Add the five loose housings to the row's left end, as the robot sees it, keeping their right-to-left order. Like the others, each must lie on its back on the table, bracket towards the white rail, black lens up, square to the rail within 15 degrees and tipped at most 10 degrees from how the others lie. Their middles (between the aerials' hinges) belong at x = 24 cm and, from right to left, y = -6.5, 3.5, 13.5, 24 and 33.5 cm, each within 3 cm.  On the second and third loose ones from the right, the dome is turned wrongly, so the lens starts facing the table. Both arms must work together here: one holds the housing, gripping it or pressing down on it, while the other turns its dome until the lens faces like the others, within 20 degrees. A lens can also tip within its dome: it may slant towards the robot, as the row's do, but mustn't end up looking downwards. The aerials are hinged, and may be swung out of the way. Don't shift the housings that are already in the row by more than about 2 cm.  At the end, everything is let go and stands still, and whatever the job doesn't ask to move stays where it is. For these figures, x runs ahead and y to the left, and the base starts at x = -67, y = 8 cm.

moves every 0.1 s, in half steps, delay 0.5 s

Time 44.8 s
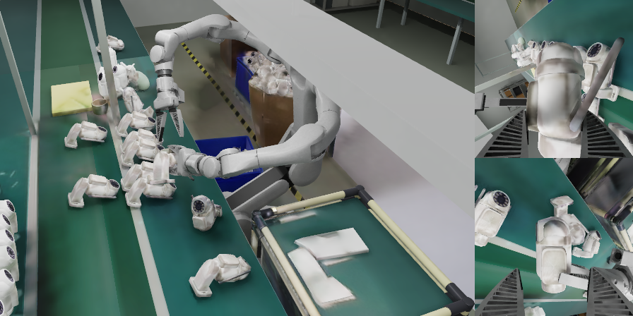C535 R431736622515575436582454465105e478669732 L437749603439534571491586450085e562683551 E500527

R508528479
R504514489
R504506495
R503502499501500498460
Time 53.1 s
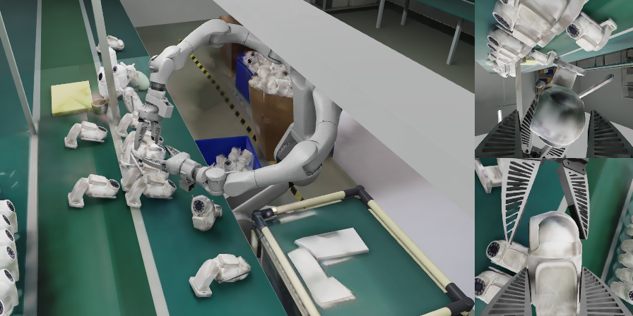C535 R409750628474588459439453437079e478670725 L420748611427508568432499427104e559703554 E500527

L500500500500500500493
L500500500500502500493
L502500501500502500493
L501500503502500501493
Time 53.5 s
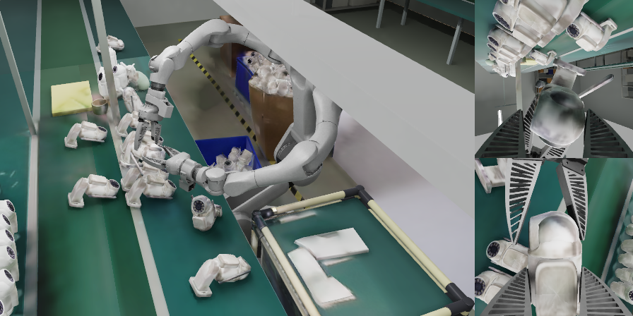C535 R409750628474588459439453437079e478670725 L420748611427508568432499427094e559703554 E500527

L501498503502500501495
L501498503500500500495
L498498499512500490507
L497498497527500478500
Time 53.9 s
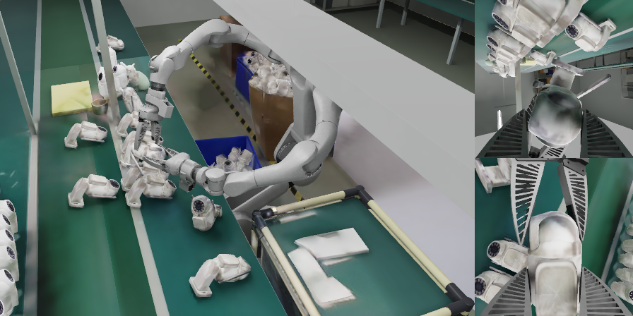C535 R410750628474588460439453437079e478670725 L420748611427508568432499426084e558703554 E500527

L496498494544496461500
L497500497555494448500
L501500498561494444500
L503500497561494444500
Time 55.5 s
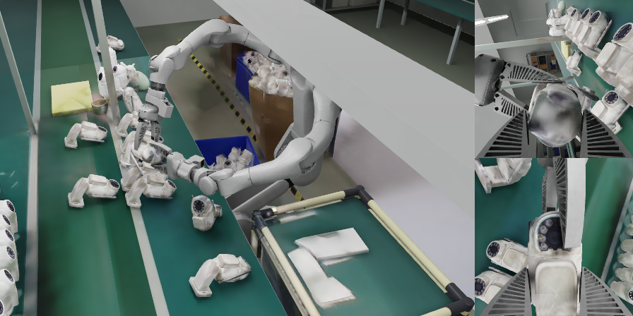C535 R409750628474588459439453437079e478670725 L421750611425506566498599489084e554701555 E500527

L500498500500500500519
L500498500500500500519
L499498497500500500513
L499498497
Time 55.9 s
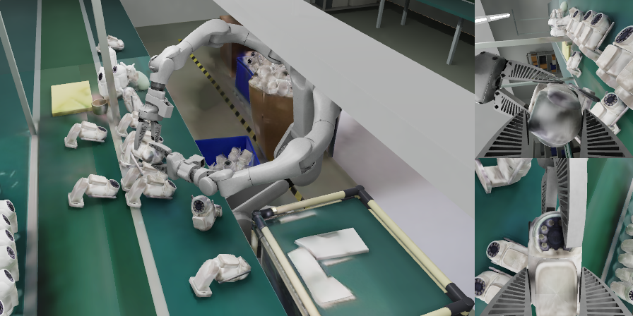C535 R410750628474588459439453437079e478670725 L421750612425506566499600491084e554701556 E500527

L497498497
hold
hold
hold
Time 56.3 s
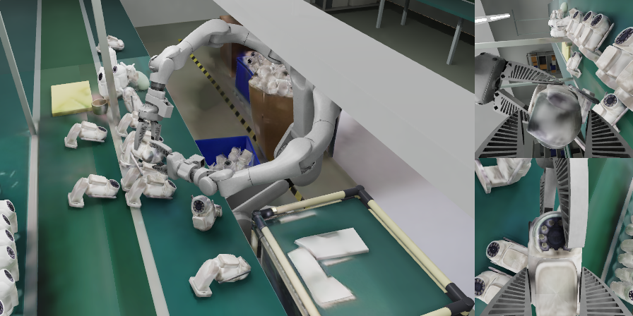C535 R409749628474588459439453437079e478670725 L421750612426506567500600491100e554701556 E500527

hold
L517498483
L535496468
L565496445504496495500
L586498429508492490500
R509496493506488507490 L585512431519480477514
R517492487513476516490 L574522442528470464514
R534494476523456525490 L566534454532470460509
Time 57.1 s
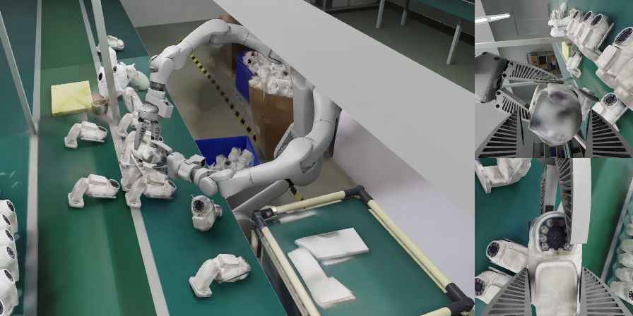C535 R409749628474588459439453437079e478670725 L422749610425506566500600491101e557700554 E500527

R546496468531444533490 L560534458530472464500
R554532462535438532490 L548530467527476472500
R557564461539436533490 L542526473524480475500
R553596466536442528490 L537524475523482477500
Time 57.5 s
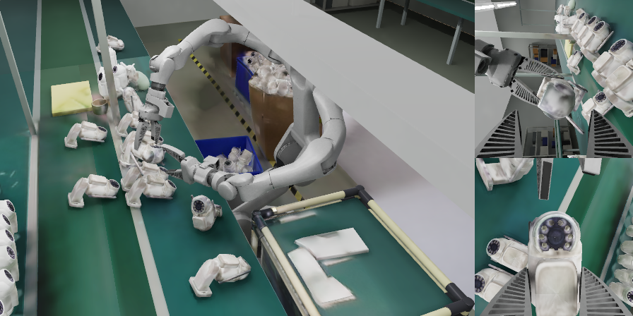C535 R410749628473588461443453433079e478669724 L437748599420507560511599503110e572697549 E500527

R550606467530450522490e500534447 L532520478522484480500
R542618477527460514490e499552451 L527522480521488482500
R533582486515478506490 L519516488510492489500
R526580488515480506490 L523514489509490488500e558534517
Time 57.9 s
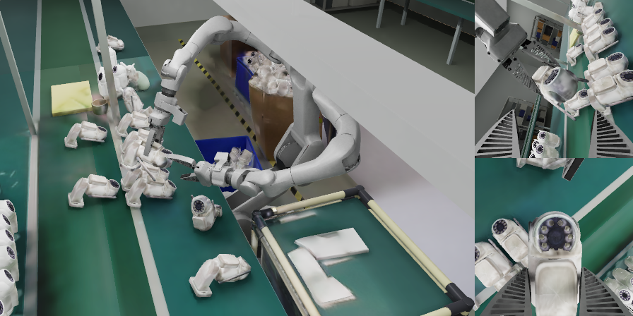C535 R415752623467589469483462409079e479665718 L447751594413514547530591528115e588692546 E500527

R514592486517478511490 L531514486514486484500e573538522
R519612483520474509490 L554554486524482470500e584540527
R505600481513482505490 L571578486533480463500e587532525
R489588483508490501490 L576580483538478461500e587522525
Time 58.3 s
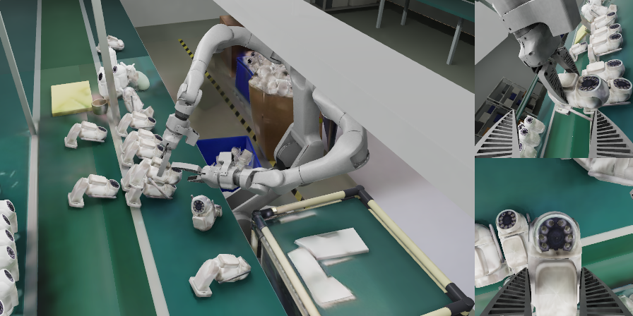C535 R421769617462589476517481403079e480670709 L452754591411518542537581545115e593690547 E500527

R479572488 L583584482544474456500e587512525
R478564490 L587586479547474453500e591516525
R486548493 L594592477552470451500e603532527
R493536495 L600598473557468449500e611550528
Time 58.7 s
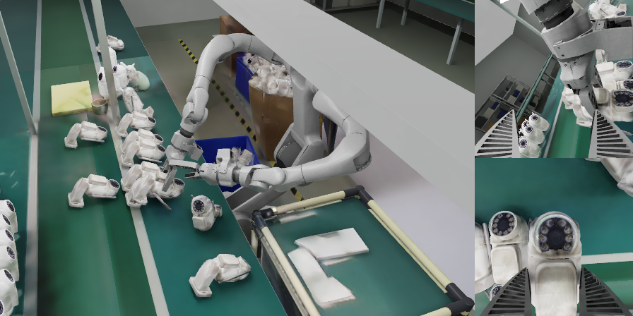C535 R421784614459589480532494405079e481678701 L451749588409517539535580549115e598692548 E500527

R499524497 L608608467563462444500e617560534
R502518501 L608614467563460444500e604556536
R506514502 L601610481555460448500
R504512501 L586588487549456454500
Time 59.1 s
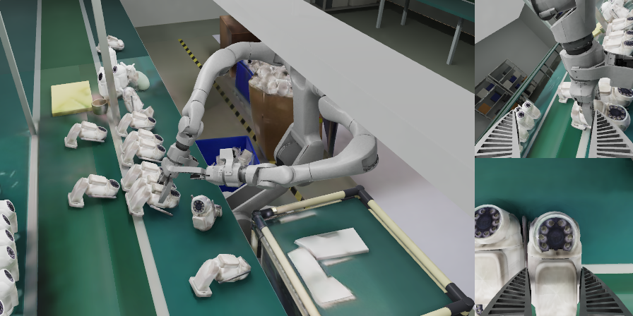C535 R416796611458589481534496406079e483689695 L456751586408522533539567564115e607696551 E500527

R504510501 L581590500535452462500
R504510501e497512508 L575592510522450468500
R504508501500498500515e497512508 L557572519513460477500e523554525
R504510506501500498515 L540552519506472485500e511550521
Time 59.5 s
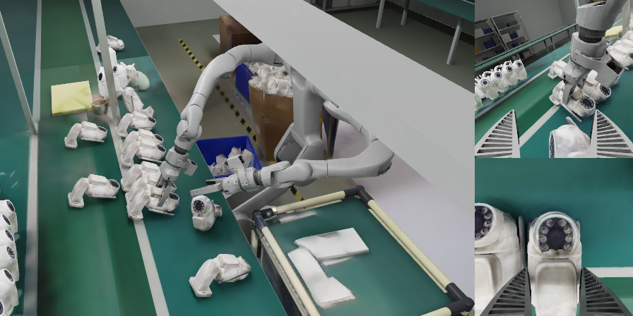C535 R415799610459589481535496406079e484693693 L471763580411540523534523591115e625705556 E500527

R502508505501500498514 L514518509502486494500
R504508501 L502502505
R506508500
R504504501
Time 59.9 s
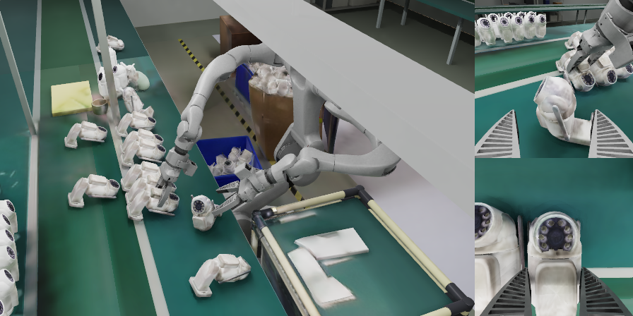C535 R415800610459589481535496406079e484694693 L485779580419558505503496600115e633711561 E500527

hold
hold
hold
hold
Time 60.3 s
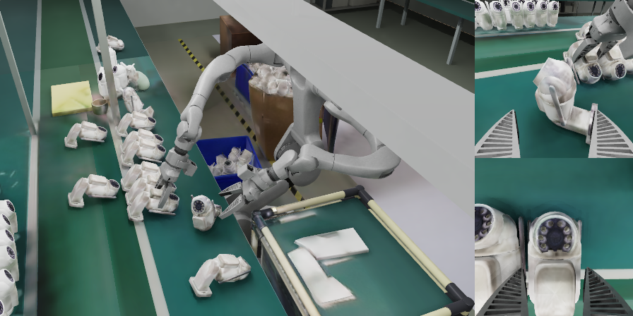C535 R415800611459589481535496406092e484695693 L488783582421562499493494600115e634716563 E500527

R509478503 L483514500
R521456506 L466526500
R523414519 L437532492
R527388531 L421538488497502501500
R506386564496500505513 L423524478494500504500
R488398591495496507513 L431508474493498506500
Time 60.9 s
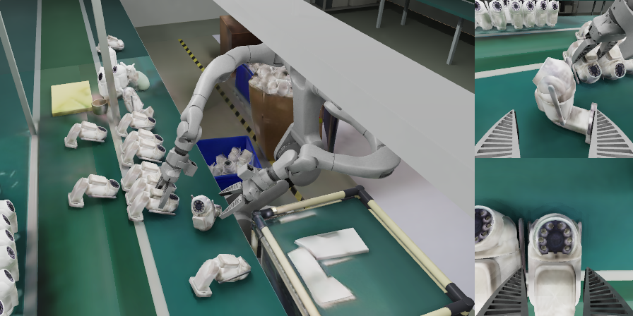C535 R416801611460590481536496407092e484694694 L488784583422562499494493600115e633716562 E500527

R475408610495496507508 L451502482496498505500
R475410610496496505500e502436629 L463498484
R474416606496496505500e512452624 L481498489
R480424606499496504500 L491496490
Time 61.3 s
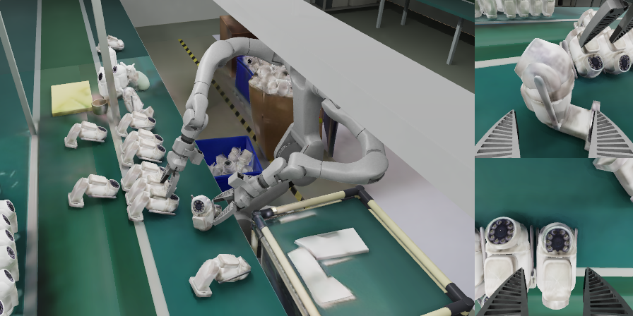C535 R424787616461590481537496407094e480680703 L479795585424564501495492600115e622720559 E500527

R485440582499496504500 L496498492499500502460
R488452555 L498498493499500502460
R492474527 L498498493499500502460
R495486509 L498498495498500499460
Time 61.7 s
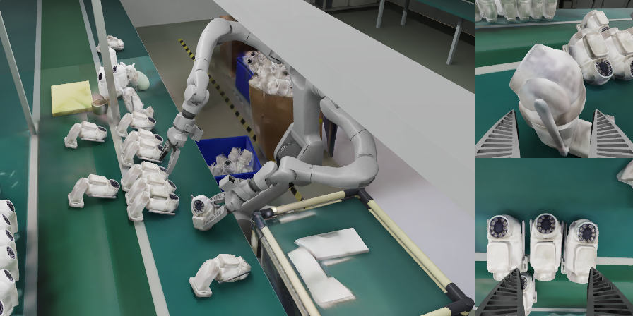C535 R421771636459588477541496409104e479665725 L471798584422563500494493600115e614724558 E500527

R497496501 L498498495498500499460
R497496501 L497498497500500500460
R499496502
hold
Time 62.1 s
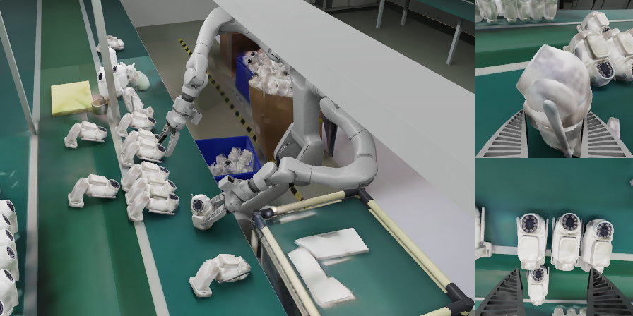C535 R419762651458587476543496410104e482660741 L471798583422563500494493600087e614724558 E500527

hold
hold
hold
R500496496496498499500 L500476500
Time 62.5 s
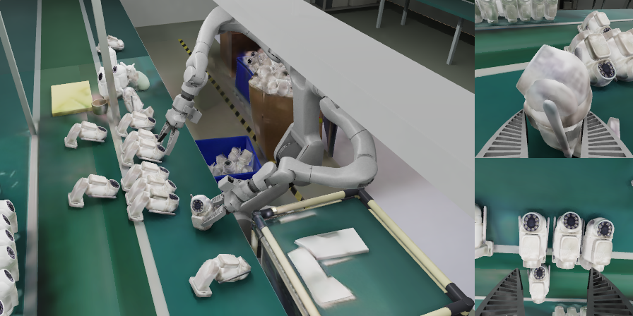C535 R419761651458587476543496410104e483659742 L470797582422563499494494600086e614724558 E500527

R502492490495498496500 L502456501
R504486482493498495500 L494424504489510507490
R509480476489498494500 L490408511479522510490
R512476468486498491500 L479422518465540519490
R511472466485498488500 L472446519452554525490
R513466460483498487500 L471464526450558526490e498468493
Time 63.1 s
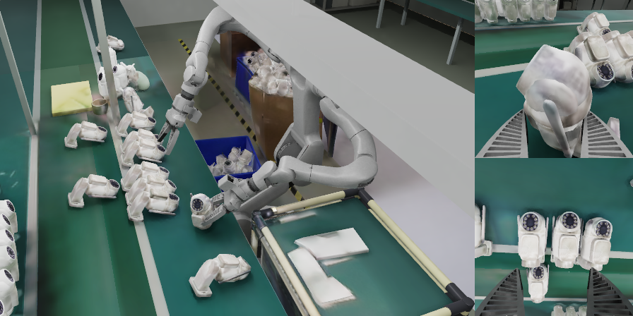C535 R419760651458587474544495410104e483659742 L470794582422563500494493600086e614722557 E500527

R515466459482496485500 L470466523449558528490e493490495
R516466457482496485500 L468464524450554531490
R516468457482496485500 L463456520448550536490
R518470456482496485500 L459450519446546542490e478530501
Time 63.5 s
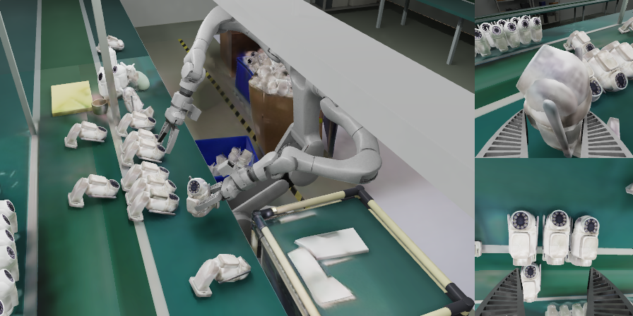C535 R420757646463587467545486412104e483659744 L467778584416554506514512598086e615713554 E500527

R516470457483496483500 L458446516447544546490e476550506
R516470457483496483500 L458446521452542549490
R518470456483496483500 L458442521452542550490
R520472456483496483500 L454436520450538556490
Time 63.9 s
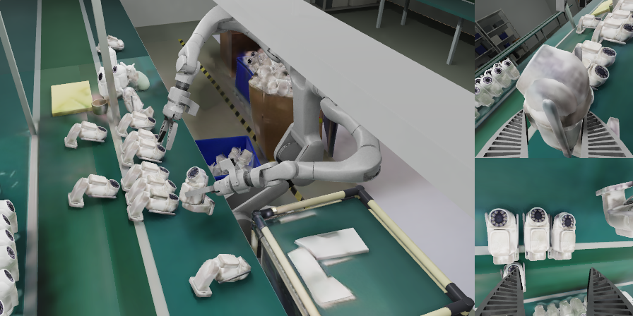C535 R422750637472585456546471416104e483659744 L462774589412542523543551574086e612710553 E500527

R518472458485496484500e488526485 L453434519449534558490
R516476461487496484500 L456436522453528559490
R516484468488496485500 L456434522456526563490
R515486471490498488500 L461442524459524560490
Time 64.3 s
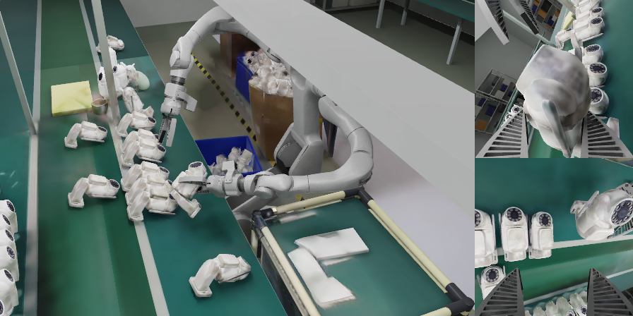C535 R425744629482581445544457422104e482661743 L456769591412527539540585533086e606716553 E500527

R514486473491498490500 L462444522460522556490
R511490481493498491500 L470452517471516545490
R508494484494498493500 L474458507480510531490
R506498489 L484474503492506516490
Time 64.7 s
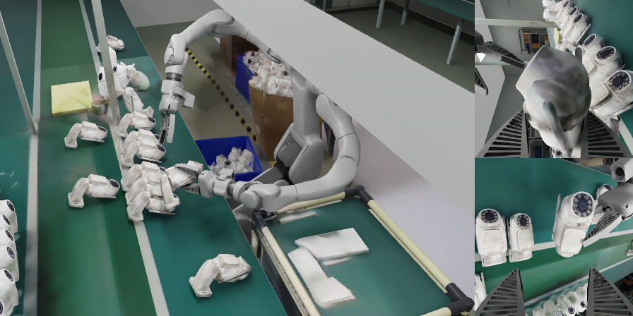C535 R427738621491577436542445428104e480665740 L447762593415510552506599491086e594722554 E500527

R507500494 L493482502499502508490
R506500496 L497492501
R506500496 L499496504
R506500496 L499496504
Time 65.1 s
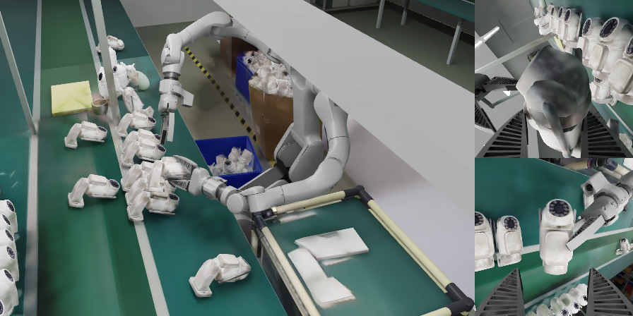C535 R429735617496573432539439432104e480666738 L441755596423498563471590468086e583725555 E500527

R506500496 L499496502
R503502497
hold
hold
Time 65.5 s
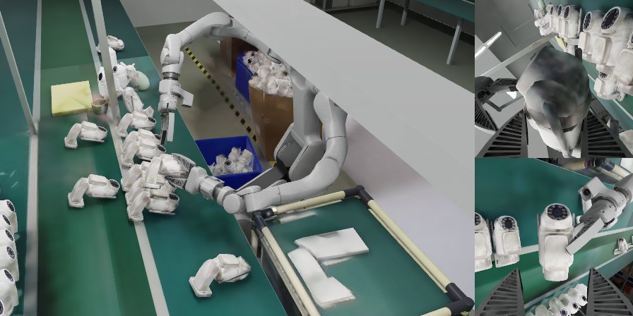C535 R429735616497573431539438432104e479667738 L439753596424495565466588466086e581724555 E500527

hold
hold
B506501500
B511501500
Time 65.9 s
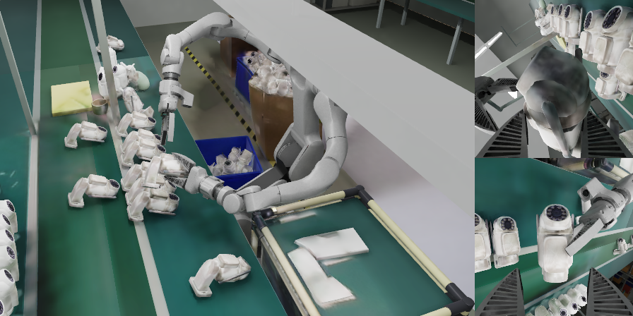C535 R429736616497573431539437432104e479667738 L439753596424495565466588467086e581724555 E500527

B516502500
B520502500
B522502500
B522502500
B522502500
B522502500
B522502500
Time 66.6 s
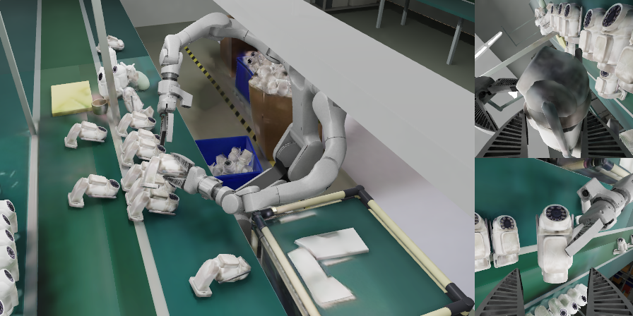C535 R428736615498573431539437433104e478667737 L437753596424495565466588467086e579724555 E500527

B522502500
B523502500
B523502500
B523503500
